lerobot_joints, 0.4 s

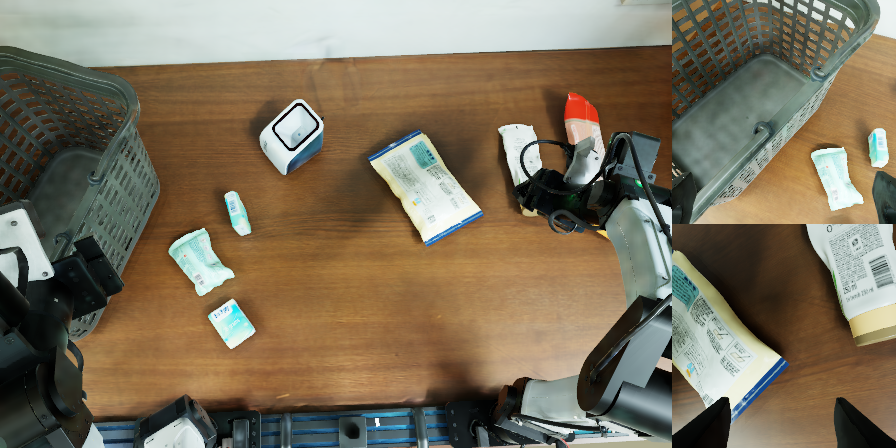R joints -23 91 62 -40 -25 7, 353 -318 132, 47 26 -84, -31 -85 -43, 51. L joints 28 49 80 -69 6 4, 199 339 375, 73 29 -62, 37 -93 0, 89. Camera 15 30 919, 36 -2 -93, -5 -100 0
{"right_j1.pos": -23.0, "right_j2.pos": 91.1, "right_j3.pos": 61.6, "right_j4.pos": -39.5, "right_j5.pos": -24.8, "right_j6.pos": 7.0, "right_grip.pos": 53, "left_j1.pos": 28.2, "left_j2.pos": 48.9, "left_j3.pos": 80.0, "left_j4.pos": -69.2, "left_j5.pos": 5.7, "left_j6.pos": 4.4, "left_grip.pos": 93}

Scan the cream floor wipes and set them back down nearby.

{"right_j1.pos": -26.9, "right_j2.pos": 79.2, "right_j3.pos": 40.1, "right_j4.pos": -21.9, "right_j5.pos": -39.7, "right_j6.pos": 26.2, "right_grip.pos": 52, "left_j1.pos": 28.2, "left_j2.pos": 48.9, "left_j3.pos": 80.0, "left_j4.pos": -69.2, "left_j5.pos": 5.7, "left_j6.pos": 4.4, "left_grip.pos": 93}
